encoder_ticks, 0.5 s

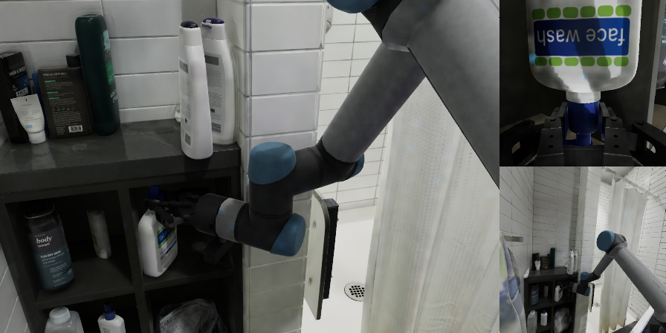R joints -174 -41 100 -58 -303 -1, 698 336 173, 79 62 -1, -62 79 -1, 28. Camera -4 467 585, 81 -39 -44, -43 -90 0
63,1584,3188,1385,-1395,2038,28

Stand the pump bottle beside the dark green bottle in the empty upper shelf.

62,1585,3188,1387,-1396,2038,46
